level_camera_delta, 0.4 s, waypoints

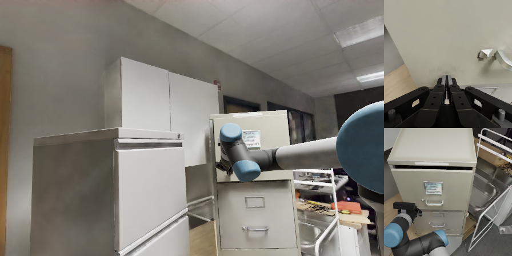R 167 125 877, 11 58 81, 99 0 -13, 1. Camera 616, 0 -10 100, 100 5 0

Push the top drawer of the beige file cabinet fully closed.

R502499518501500500499
